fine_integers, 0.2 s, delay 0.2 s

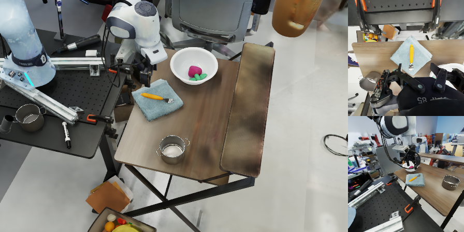R 471 63 146, 0 1 -100, 0 100 1, 87. Camera 791 -800 1220, -14 55 -83, 96 26 1
47081,6266,14636,57,-31396,-133,8660

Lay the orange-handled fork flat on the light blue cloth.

47309,6194,14485,69,-31392,-64,8659
